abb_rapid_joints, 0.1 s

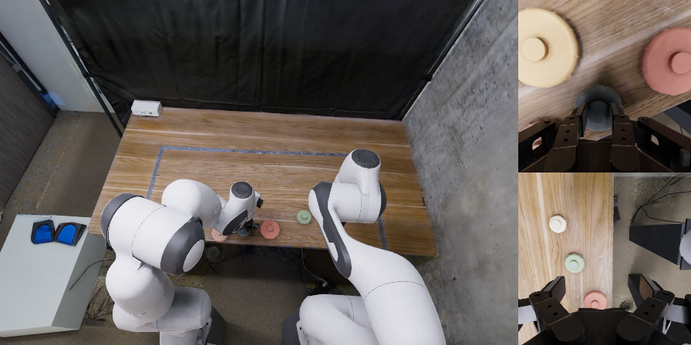R joints -1 -41 0 -155 0 113 45, 326 -252 294, 0 0 -100, -100 2 0, 85. L joints 3 6 -29 -156 10 161 -55, 352 62 48, 0 1 -100, -44 -90 -1, 25. Camera -87 7 1215, 52 0 -86, 4 -100 2
T_ROB_R: MoveAbsJ [-0.7,-41.4,0.4,-154.7,0.1,113.1,45.5], vmax, fine, tool0;
T_ROB_R: g_MoveTo 84.9;
T_ROB_L: MoveAbsJ [3.1,6.4,-29.0,-155.8,10.3,160.8,-54.8], vmax, fine, tool0;
T_ROB_L: g_MoveTo 25.2;

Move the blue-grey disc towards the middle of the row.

T_ROB_L: MoveAbsJ [2.2,8.9,-27.6,-155.0,13.1,162.2,-57.4], vmax, fine, tool0;
T_ROB_L: g_MoveTo 0.1;
